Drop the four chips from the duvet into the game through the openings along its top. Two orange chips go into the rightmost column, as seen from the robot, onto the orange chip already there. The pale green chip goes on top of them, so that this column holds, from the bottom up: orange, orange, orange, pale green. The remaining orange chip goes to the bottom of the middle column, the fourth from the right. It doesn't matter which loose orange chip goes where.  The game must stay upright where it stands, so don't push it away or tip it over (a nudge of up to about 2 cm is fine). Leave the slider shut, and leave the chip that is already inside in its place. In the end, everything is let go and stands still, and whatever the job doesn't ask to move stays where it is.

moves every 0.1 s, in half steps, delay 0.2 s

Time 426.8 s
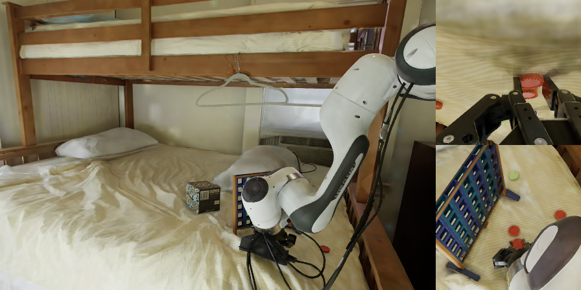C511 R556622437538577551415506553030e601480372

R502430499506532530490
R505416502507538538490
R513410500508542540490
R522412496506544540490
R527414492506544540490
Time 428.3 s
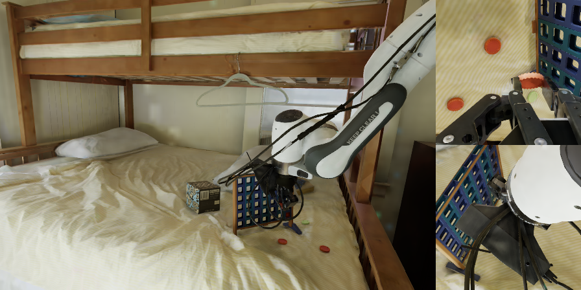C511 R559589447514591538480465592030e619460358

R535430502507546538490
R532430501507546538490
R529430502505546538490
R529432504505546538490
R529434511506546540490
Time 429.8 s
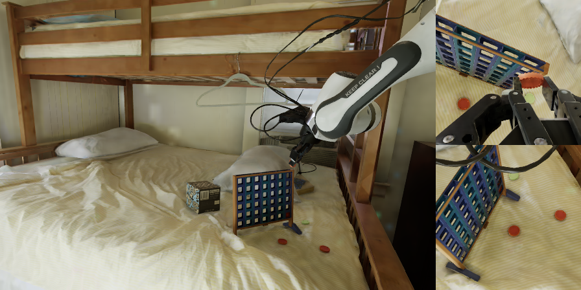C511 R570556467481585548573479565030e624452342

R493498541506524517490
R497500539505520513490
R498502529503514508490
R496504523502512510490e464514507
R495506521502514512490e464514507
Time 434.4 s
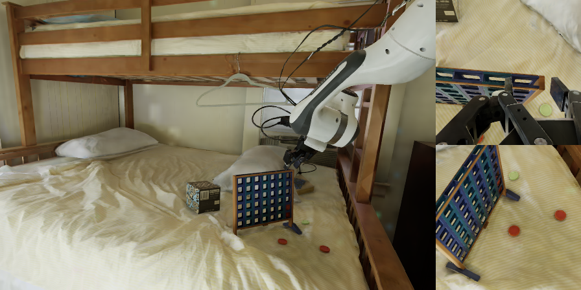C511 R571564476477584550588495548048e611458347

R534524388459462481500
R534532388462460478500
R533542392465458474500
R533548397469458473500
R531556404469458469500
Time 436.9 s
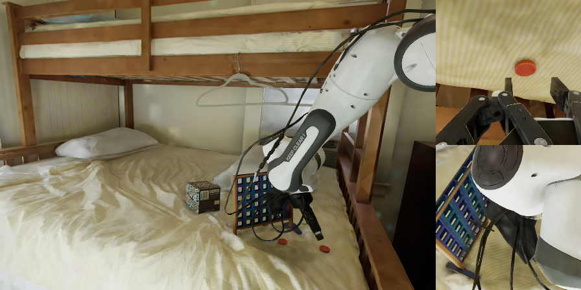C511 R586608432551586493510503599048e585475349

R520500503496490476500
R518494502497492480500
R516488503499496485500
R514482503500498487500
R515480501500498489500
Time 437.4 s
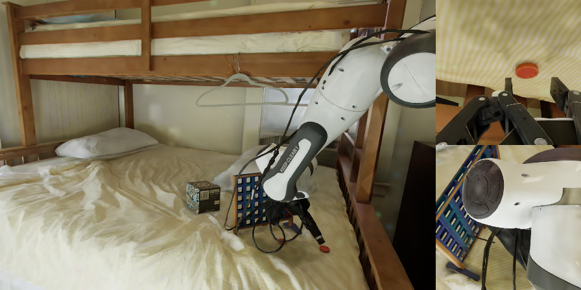C511 R587611431559581493505505600048e581480350

R515478501501498491500
R515480501501498491500
R513482500502500493500
R508484499
R506488498
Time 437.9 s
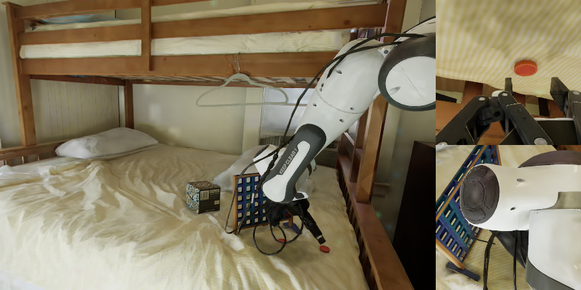C511 R588611432561579493504505600048e580481350

R502492499
R501496497
hold
hold
hold
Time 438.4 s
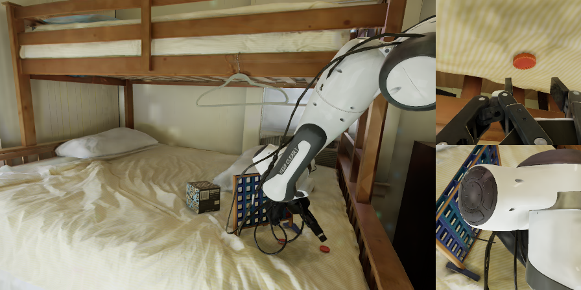C511 R588609432563578494504504600048e580480349

hold
hold
hold
R501500496
R501502496
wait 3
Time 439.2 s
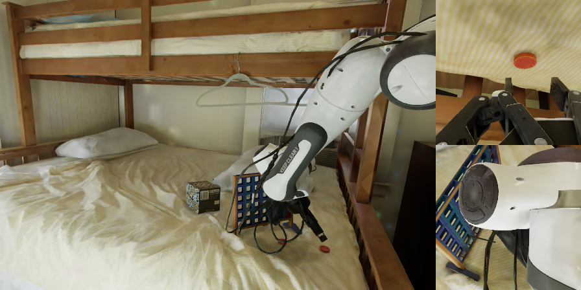C511 R589609432562578494505504600048e580480349

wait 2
R504518499499498496500
R510530498500498494500
R515538499502498493500
R514542503502500493500
R512542509502498493500
R509540512
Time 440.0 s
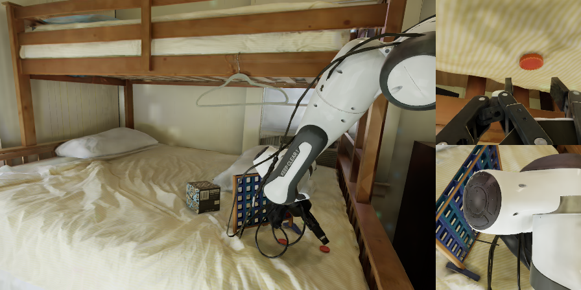C511 R590610430564577493505505600048e580481349

R507540514
R506536517
R506536517
R505536515
R505532515
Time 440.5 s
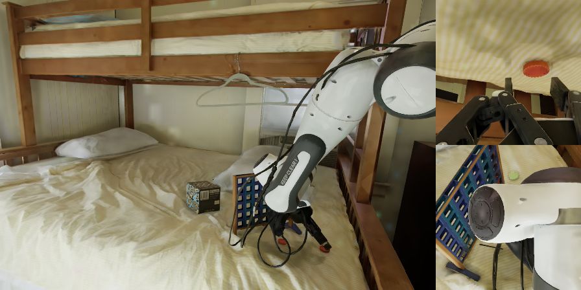C511 R592614429566575493504505600048e578483349

R503528514
R501524515
R500522513
R500522513
R500520513
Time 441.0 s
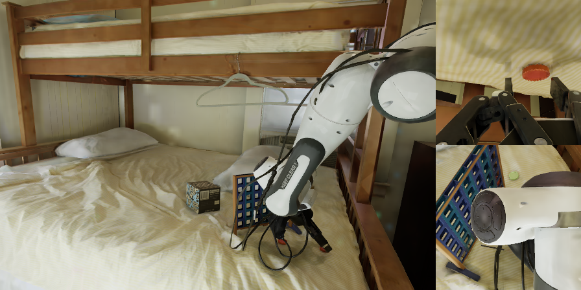C511 R592616429566575494504505600048e577485350

R499514509
R495508508
R491504505
R492500503
R496498499
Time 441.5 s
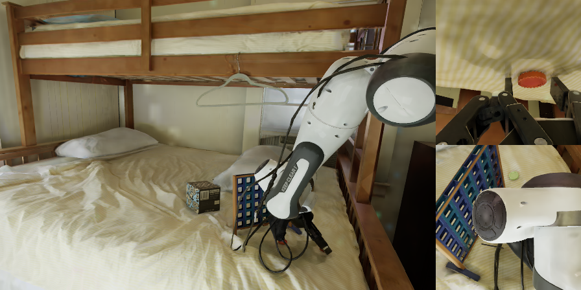C511 R593619431566575494504504600048e577486351

hold
R503496497
R503496497
R503496497
R503496497
R503496497
R503498497
hold
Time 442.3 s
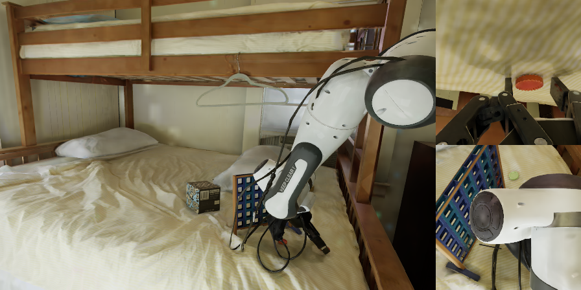C511 R592619431566575495504504600048e576487351

hold
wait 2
R500498500501500502460
R500498500501500502460
R500498500501500502460
R500498500500500500465
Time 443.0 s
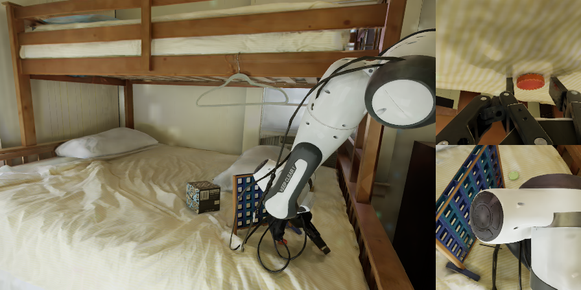C511 R592619431566575494504504600040e576487351

R499498498500500500471
R499498498500500500471
R491480499505506509471
R485462499512512517490
R475434503520522527490
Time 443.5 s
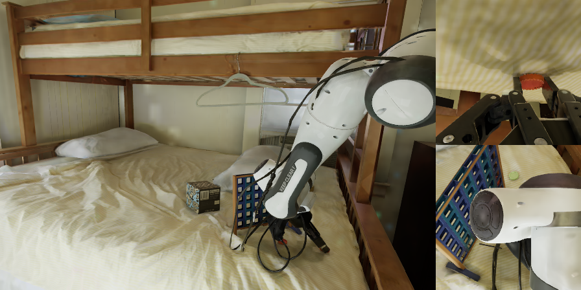C511 R592619431566575494505504600030e577486351

R468414501527528535490
R467402501529532540490
R468400499530532542490
R474402503530534542490
R475404507530534542490
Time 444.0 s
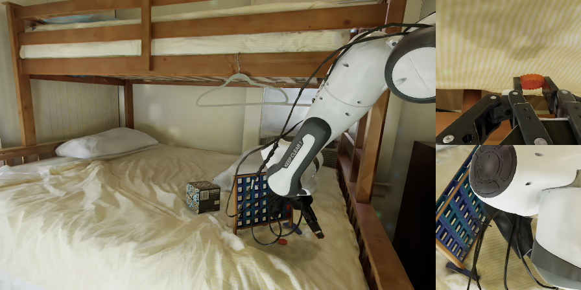C511 R588607435552585496518493598030e584476348

R476408511531534544490
R476410515531534544490
R476410517531534544490
R475410520530534542490
R475412524530534542490
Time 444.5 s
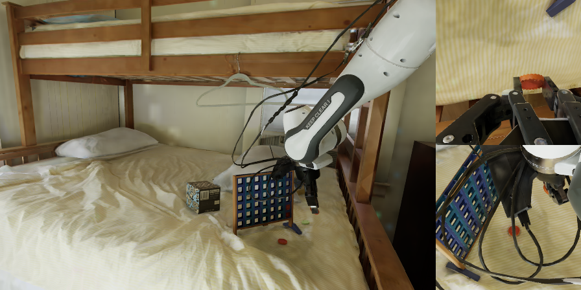C511 R584588442529595506540482590030e600462343

R474412528530534542490
R472416535530532542490e597464480
R468418541529532545490e588472485
R463428550528532543490
R458436555528532543490
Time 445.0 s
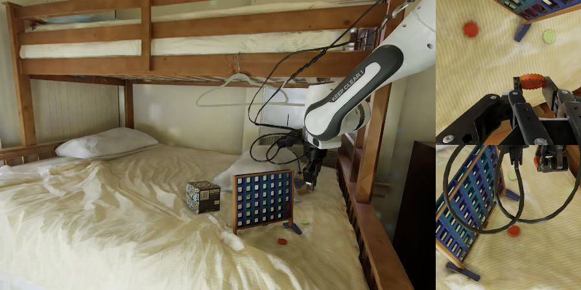C511 R581571451508598521562479576030e615454339

R454448568528532543490
R454458574529532540490
R464472560523524528490
R473484561522520520490e430520500
R475488560521518516490e425524504
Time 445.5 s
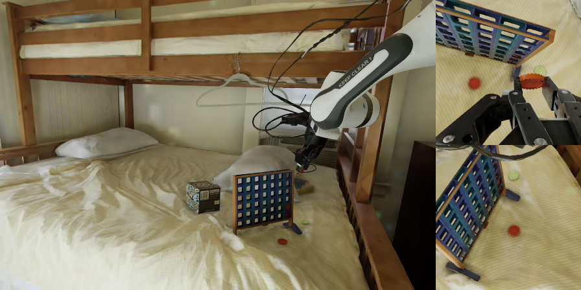C511 R575560462486592537580489559030e620452339

R476488564522518513490
R478488561520516510490
R484490550515510505490
R486494543515510505490
R486496539513510508490e457520511
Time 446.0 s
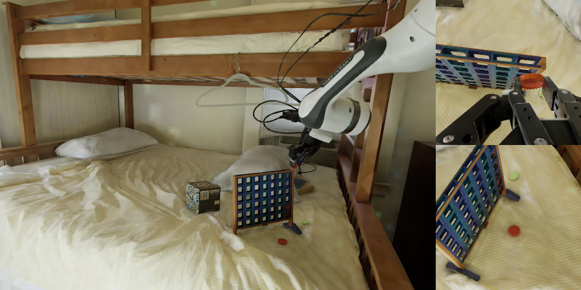C511 R571559469480586547587495548030e613454339

R486498537513510508490e460520512
R486502537515510507490
R484502538515510507490
R486504537515510507490
R488502532512508504490
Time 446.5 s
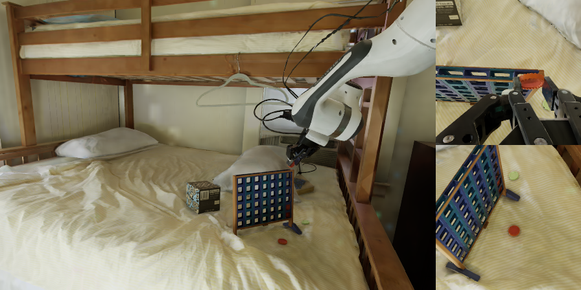C511 R570559473477582553591499542030e609456341

R492498526509504501490
R492496520506502500490
R492496518
R493496515
R493498515
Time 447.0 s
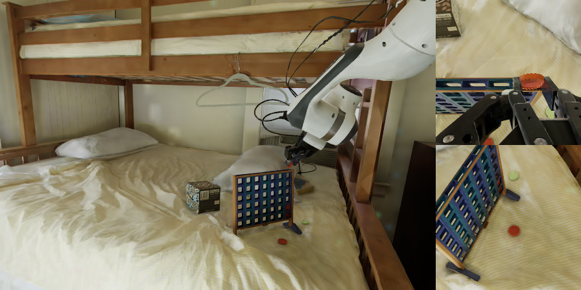C511 R569560476476579556592500539030e608458344

R494500513
R497502510
R499502504
hold
hold
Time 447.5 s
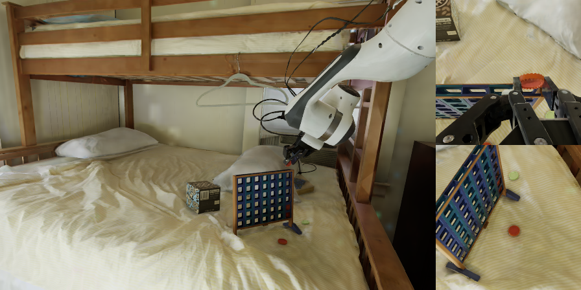C511 R568560477476578558592499539030e607458345

hold
hold
R501504497
R501512497
R501516497
R502514499
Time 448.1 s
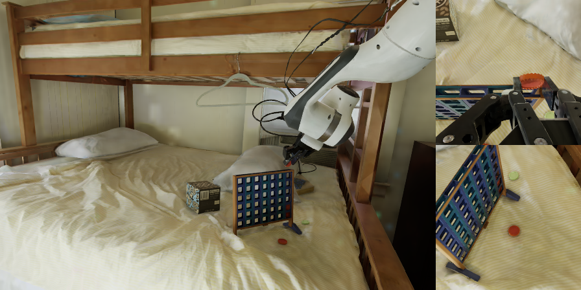C511 R568560478477578558592499539030e606459345

R502514499
R500516500
R500516500
R500512500
R501508502
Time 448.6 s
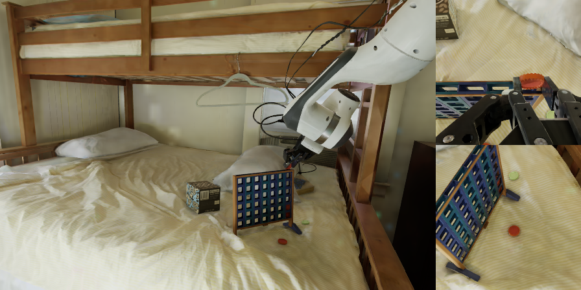C511 R569562477476578558592499539030e606459346

hold
hold
hold
hold
R498500501499500498518
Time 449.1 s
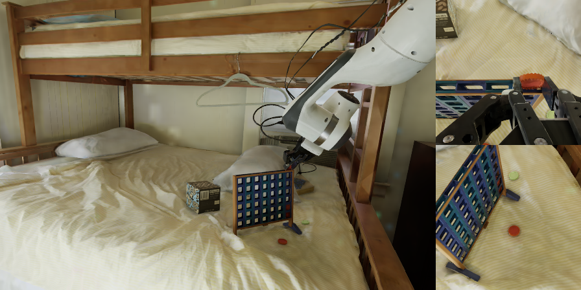C511 R569564477476578558592499539030e606460347

R500502500499500498518
R500500500499500498518
R500500500500500500511
R504494488496488489500
R506488476494476477500
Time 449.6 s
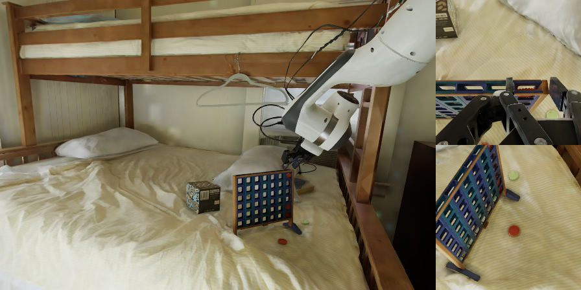C511 R569564477476578558592499539046e605460347

R507492455489468470500
R509500431486464467500
R506516417483462466500
R505526409481462466500
R502536410482462468500
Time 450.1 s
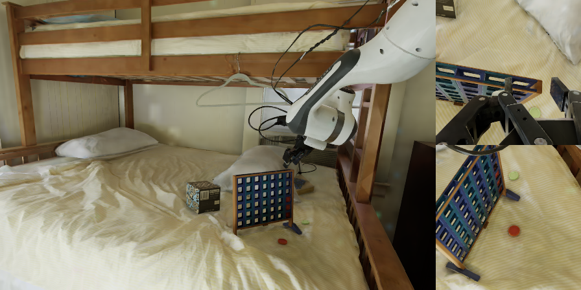C511 R570561475482582554582483554048e605459343

R501542415482462468500
R497546420482460468500
R495550427481458466500
R492552437483458464500
R493554445485458463500
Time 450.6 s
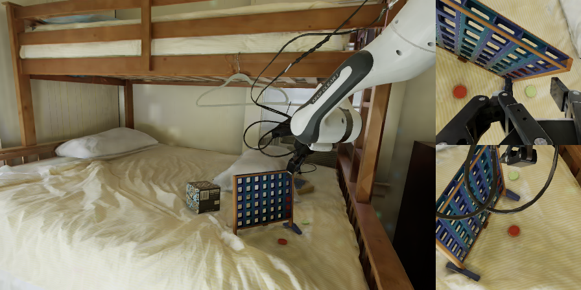C511 R568567463491590544561470573048e604457337

R491558452486458461500
R488558455486456461500
R484558461485456459500
R481556466487456458500
R482556473487458458500
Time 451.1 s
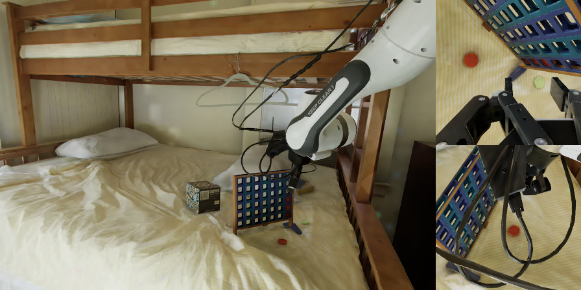C511 R566577454502594535532466589048e599460336

R483558476487458458500
R486558479487458458500
R487558481487458458500
R489558481487458458500
R488558483487458458500
